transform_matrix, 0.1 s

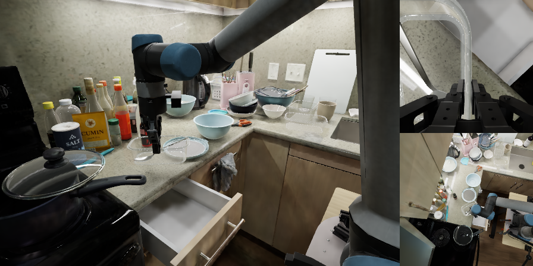R 567 64 129, 0 0 -100, -69 73 0, 7. Camera 103 429 420, 58 -71 -39, -77 -63 0
matrix: -0.726 -0.688 -0.004 0.567 -0.688 0.726 0.001 0.064 0.002 0.003 -1.000 0.129; gripper: 0.007

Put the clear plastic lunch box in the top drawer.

matrix: -0.714 -0.700 -0.001 0.565 -0.700 0.714 0.000 0.063 0.001 0.001 -1.000 0.130; gripper: 0.000
